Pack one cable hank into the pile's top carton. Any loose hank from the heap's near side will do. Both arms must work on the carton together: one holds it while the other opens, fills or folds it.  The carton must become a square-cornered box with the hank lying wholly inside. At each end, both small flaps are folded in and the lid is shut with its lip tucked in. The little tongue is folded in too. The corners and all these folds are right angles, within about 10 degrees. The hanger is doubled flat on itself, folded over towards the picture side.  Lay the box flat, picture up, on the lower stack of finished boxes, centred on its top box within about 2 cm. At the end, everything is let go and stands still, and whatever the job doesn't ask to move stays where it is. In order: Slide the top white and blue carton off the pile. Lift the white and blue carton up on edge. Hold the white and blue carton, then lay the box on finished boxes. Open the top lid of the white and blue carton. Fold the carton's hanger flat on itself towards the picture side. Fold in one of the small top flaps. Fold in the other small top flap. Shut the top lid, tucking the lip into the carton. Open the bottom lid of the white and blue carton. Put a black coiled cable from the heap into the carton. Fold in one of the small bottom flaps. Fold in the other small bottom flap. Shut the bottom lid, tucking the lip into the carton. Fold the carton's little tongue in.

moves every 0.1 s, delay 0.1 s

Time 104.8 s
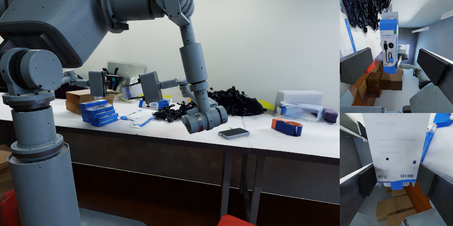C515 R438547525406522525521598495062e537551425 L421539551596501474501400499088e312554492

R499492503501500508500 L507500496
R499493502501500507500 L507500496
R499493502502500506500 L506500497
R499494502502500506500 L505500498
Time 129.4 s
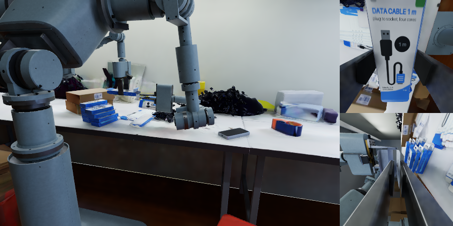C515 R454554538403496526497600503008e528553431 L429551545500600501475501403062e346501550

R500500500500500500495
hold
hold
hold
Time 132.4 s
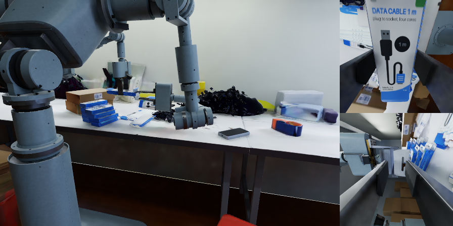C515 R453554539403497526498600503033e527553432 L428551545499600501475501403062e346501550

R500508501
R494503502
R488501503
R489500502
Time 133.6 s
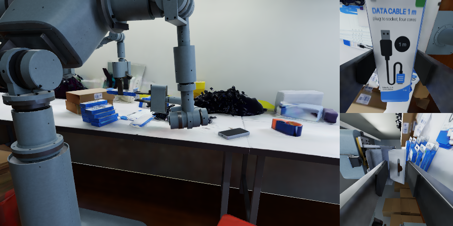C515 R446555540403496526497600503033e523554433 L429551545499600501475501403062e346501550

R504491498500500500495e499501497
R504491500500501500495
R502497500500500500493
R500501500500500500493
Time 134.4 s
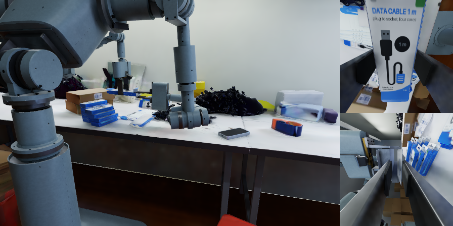C515 R448552540403497526497600502016e524554433 L429551546499600501475501403062e346501550

R500502500500500500494
R499502500501500500495
R499502500501500500495
R500502500500500500495
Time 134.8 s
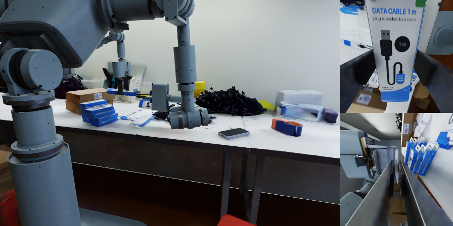C515 R448553540403497526497600503006e524554433 L429551546499600501475501403062e346501550

hold
hold
R500500500500500500516
R500500500500500500516
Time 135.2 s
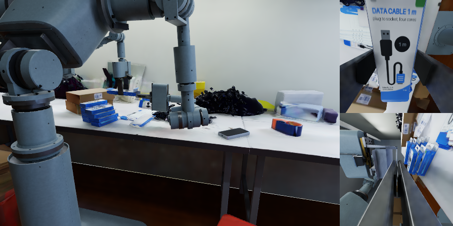C515 R448554540403497526498600503006e524554433 L429551546499600501475501403062e346501550

R500500500500500500505
hold
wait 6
R505501504
R509502507
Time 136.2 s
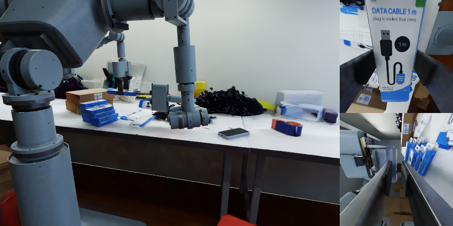C515 R448554540403497526497600503017e524554433 L429551546499600501475501403062e346501550

R511502509
R511502509
R511502509
R506501506
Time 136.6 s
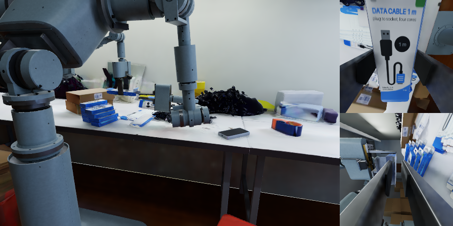C515 R453555544403496526497600503017e525553437 L429551546499600501475501403062e346501550

R503500508
R503500512
R503499514
R503499514
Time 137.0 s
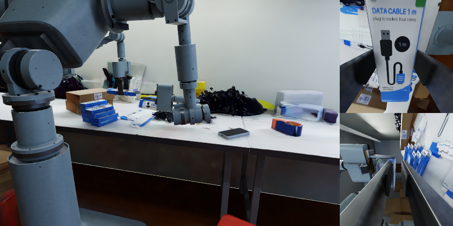C515 R454555547403497526497600502017e527552440 L429551546499600501475501403062e346501550

R503499513
R503499512
R495499508
R488499504
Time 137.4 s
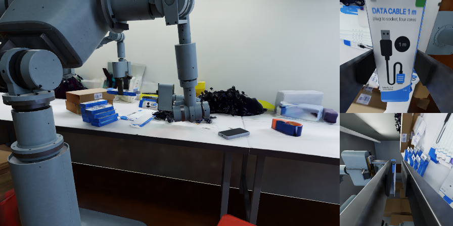C515 R455555553404496526497600503017e526550446 L429551546499600501475501403062e346501550

R486499502
R490500501
R494500494
R496500488
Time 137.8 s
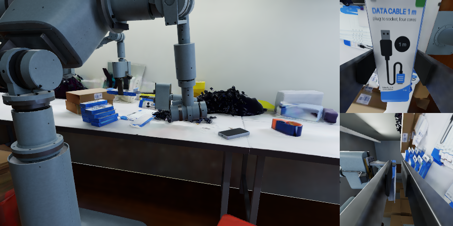C515 R451554553404496526497600503017e524551445 L429551546499600501475501403062e346501550

R496501486
R497501489
R494501493
R490500494
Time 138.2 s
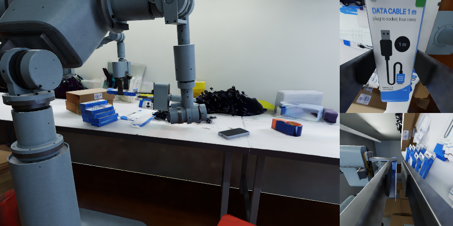C515 R449554549404496526497600503017e523552442 L428551545499600501475501403062e346501550

R487499496
R486500497
R497500495
R508499493
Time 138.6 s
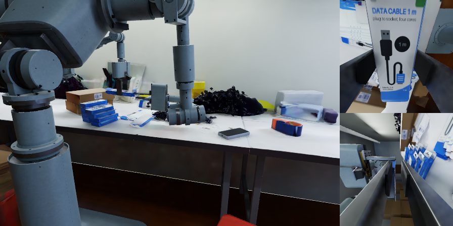C515 R446555548404497528498600502016e522553440 L427552546497600501475500403062e346501550

R510500493
R511501492
R512501493
R508501490
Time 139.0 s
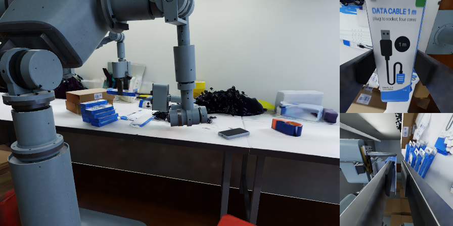C515 R449554544403496526497600503016e524553437 L428552545499600501474501403062e346501550

R504501487
R502501486e496503486
R502501487e496503486
R503501487
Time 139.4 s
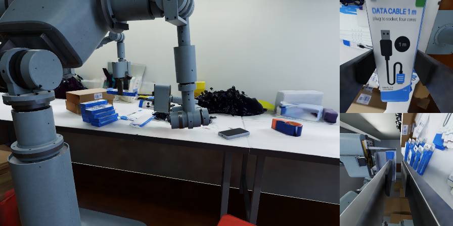C515 R451555539403497526497600503016e524554432 L428552545499600501474501403062e346501550

R502500489
R500501489
R498501487
R496501486
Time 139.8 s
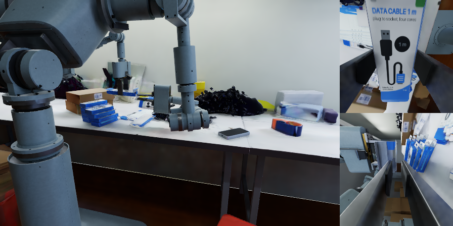C515 R450554533403496526497600503016e523555426 L428552545499600501474501403062e346501550

R496500486
R497501486
R497501486
R498501490
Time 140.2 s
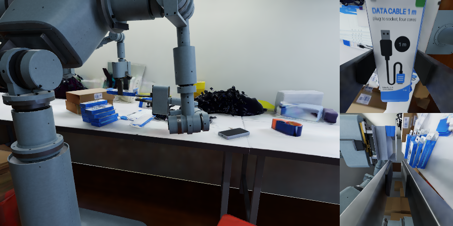C515 R449554527403496526497600503016e523555421 L428552545499600501474501403062e346501550

R493500497
R488500501
R486500501
R487499501
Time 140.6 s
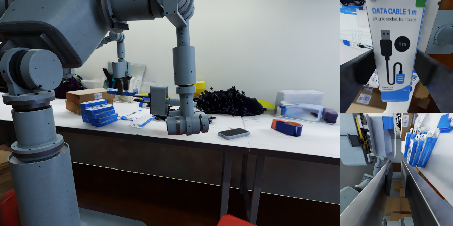C515 R446555527404497526497600503016e522555420 L428552545499600501474501403062e346501550

R494499506
R500499511
R503499514
R503499512
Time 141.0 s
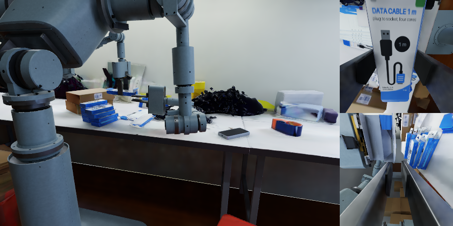C515 R444555530403497526497600503016e520556423 L428552545499600501474501403062e346501550

R498499511
R494500512
R496500508
R494499505
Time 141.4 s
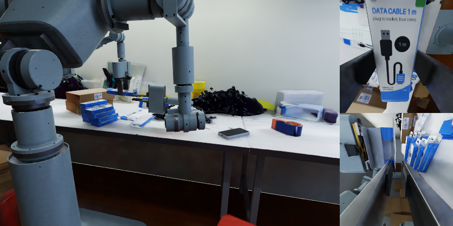C515 R443555535403496526497600503016e520555427 L428552547498600502475502403062e346501550

R490499507
R499499503
R507499499 L501499498
R510500498 L502499498
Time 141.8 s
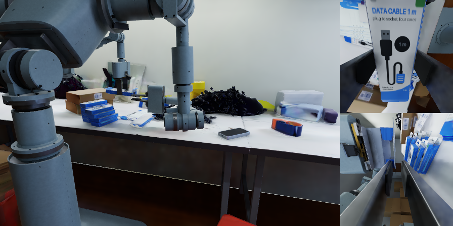C515 R443555536403496525497600503016e520555429 L427552547498600503476502403062e346501550

R510500498 L502500498
R509501500 L501500498
R508500500
R508500501
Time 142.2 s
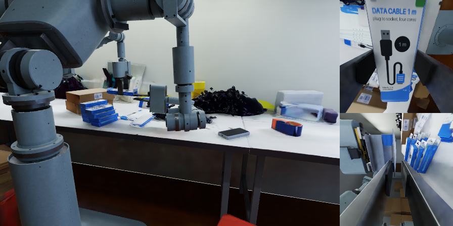C515 R446555535403496526497600503016e521555428 L428551546499600502475501403062e346501550

R508500501
R507500500
R506500500
R505500501
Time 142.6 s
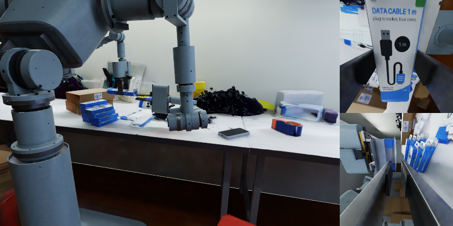C515 R449554536403496526497600503016e523555428 L428551546499600502475501403062e346501550

R504500501
R506496501
R509491501
R509491502
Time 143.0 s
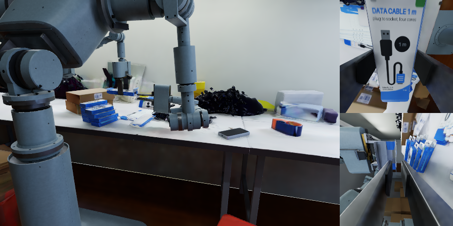C515 R451554536403496526497600503016e524554429 L428551546499600502475501403062e346501550

R505495501e498500501
R502499501e496501501
hold
hold
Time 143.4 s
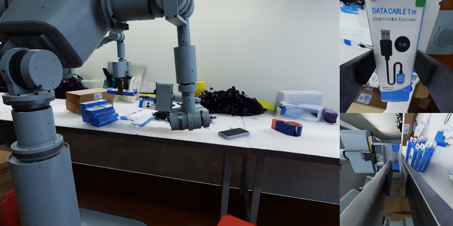C515 R454552536404496526497600503016e524554429 L428551546499600502475501403062e346501550

hold
R501494502500500499495
R501489504500500498495
R502487505500500498495
R502487505499500498495
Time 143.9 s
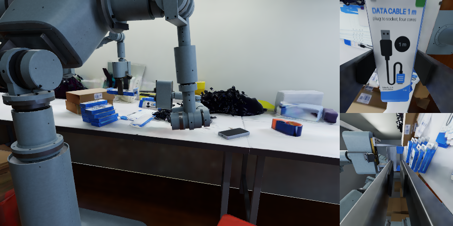C515 R454548537403498526498600502010e525554430 L428551546499600502475501403062e346501550

R502490504
R500490502499500495500
R498489501498500492500
R498487500499500491500
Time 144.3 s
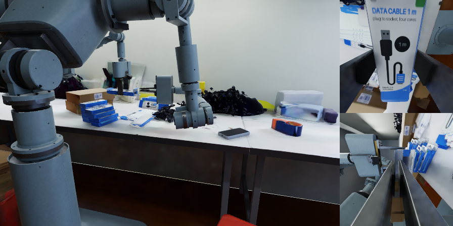C515 R454543539404506526506600499005e530552433 L428551546499600502475501403062e346501550

R498488500499500492500
R494491501499500492495
R489495502499500491495
R487496502498500491500
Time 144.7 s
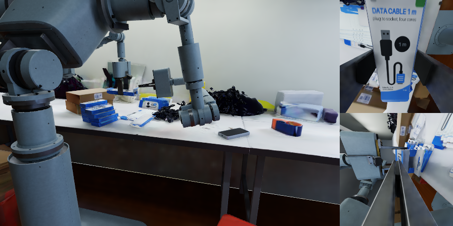C515 R451540540405519526518598497000e535550437 L428551546499600502475501403062e346501550

R490496502498500493500
R489498503499500494500
R487501503499500494506
R486501503499500494500
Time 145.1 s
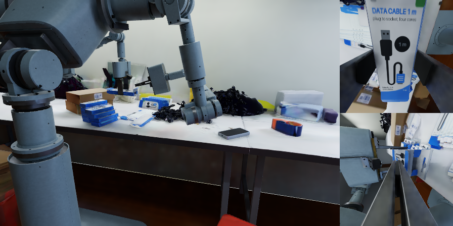C515 R447539541407528526527596494000e537548441 L428551546499600502475501403062e346501550

R487500503499500494500
R488500503499500494500
R493506502500500496500
R497512501
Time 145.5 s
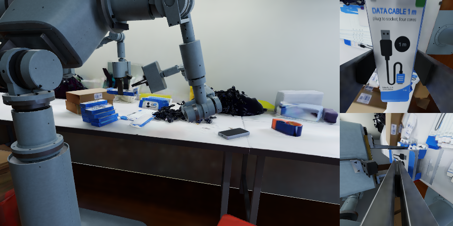C515 R443540542410536525536593492000e538546446 L428551546499600502475501403062e346501550

R499508500
R506503498
R512502497500500501500
R509502498
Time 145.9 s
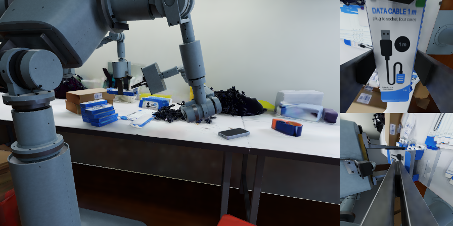C515 R444542542410536525535593493000e537547445 L428551546499600502475501403062e346501550

R507504499501500505500
R508506498502499509500
R508507498501500508500
R505506499502500509500
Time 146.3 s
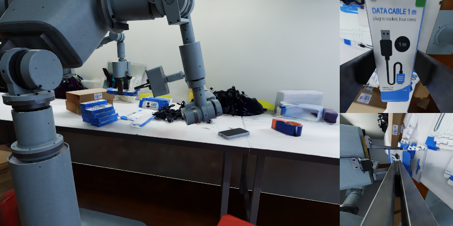C515 R447544541408528525528596495000e536548440 L428551546499600502475501403062e346501550

R503508499502500511500
R503507500501500510500
R501506500502500510500
R499506501503500511500e477508493
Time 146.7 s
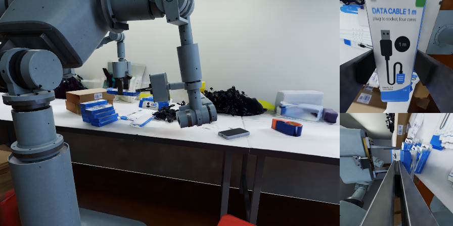C515 R448547541404513526514599499000e530552435 L428551546499600502475501403062e346501550

R498506500502500511500
R497504501501500508500
R496503502500500504500
R496502502500500503500
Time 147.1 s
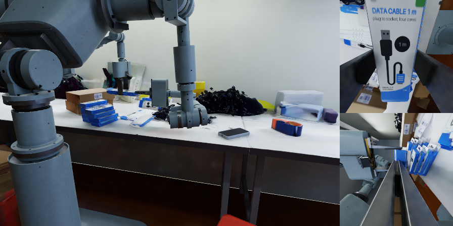C515 R447549541403500526501600502000e523554434 L428551546499600502475501403062e346501550

R497501501501500503500
R497501500
R497501501
R496500501
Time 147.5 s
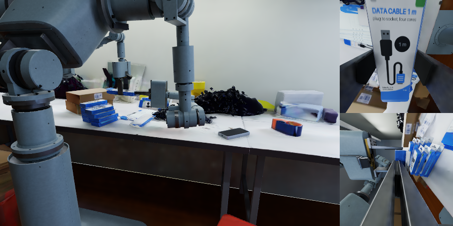C515 R446549541403497526497600503000e521554434 L428551546499600502475501403062e346501550

R497500501
R497500500
R497500500
R498500500
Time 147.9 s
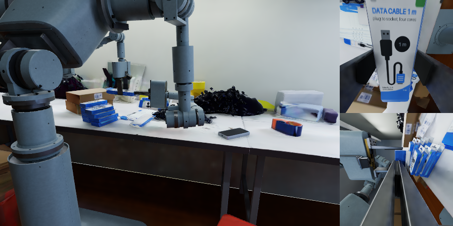C515 R445549542404497526497600503000e520554434 L427551546498600502475501403062e346501550

R498500500
R497501500
R497500501
R497500501
R497500500
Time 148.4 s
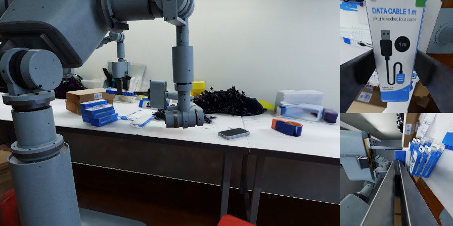C515 R445550542404497526497600503000e520554434 L427552547497600502475501403062e346501550

R496500500
R496500500
R497500500
R497500500 L502500499
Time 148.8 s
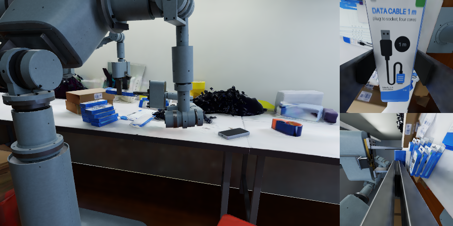C515 R444550542404497527497600503000e520555435 L426552547497600502475501403062e346501550

R498500500 L502500499
L502500499
R498500499 L502500499
L502499499
L502499499
L502500499
L502500498
L502499499
L501499499
L502500499
L502500499
L502500499
R504500498 L502500498
R510500497 L502499498
R512500497 L502499499
R513501497
R514501497
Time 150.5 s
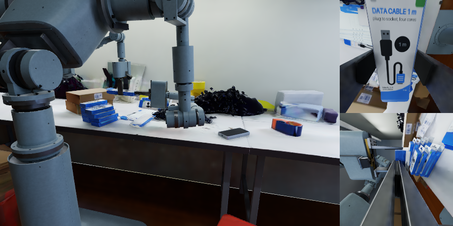C515 R447549541403496526497600503000e521554434 L428551546499600502475501403062e346501550

R511500497
R511499496500501500514
R512498495500501500506
R512497494 Le497495503
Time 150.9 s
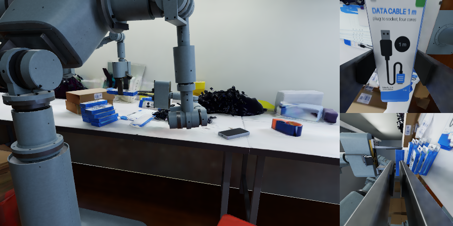C515 R452549539404496527497600503005e523554432 L428551546499600502475501403062e346501550

R512497494500501500500 Le497494504
R508499496
R504496495499502499506 L500500500500490500490
R504492492499504499506 L500500499500479500490
